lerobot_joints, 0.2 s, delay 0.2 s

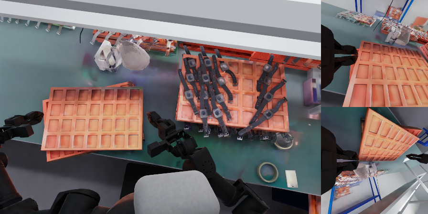R joints -13 -23 54 -125 54 27 42, 401 125 210, 55 69 -47, 59 8 80, 0. L joints 21 49 47 -63 -21 -41 -61, 331 660 143, 62 -16 -77, -77 -27 -57, 0. Camera 166 32 1125, 29 5 -96, 16 -99 0
{"right_j1.pos": -13.0, "right_j2.pos": -22.7, "right_j3.pos": 53.9, "right_j4.pos": -124.6, "right_j5.pos": 53.7, "right_j6.pos": 26.5, "right_j7.pos": 42.0, "right_grip.pos": 0, "left_j1.pos": 21.4, "left_j2.pos": 48.6, "left_j3.pos": 47.0, "left_j4.pos": -63.4, "left_j5.pos": -21.0, "left_j6.pos": -41.1, "left_j7.pos": -61.2, "left_grip.pos": 0}

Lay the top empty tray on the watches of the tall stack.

{"right_j1.pos": -12.5, "right_j2.pos": -21.5, "right_j3.pos": 57.0, "right_j4.pos": -112.5, "right_j5.pos": 53.2, "right_j6.pos": 20.6, "right_j7.pos": 31.7, "right_grip.pos": 0, "left_j1.pos": 17.6, "left_j2.pos": 56.2, "left_j3.pos": 41.0, "left_j4.pos": -48.9, "left_j5.pos": -26.5, "left_j6.pos": -52.2, "left_j7.pos": -53.0, "left_grip.pos": 0}
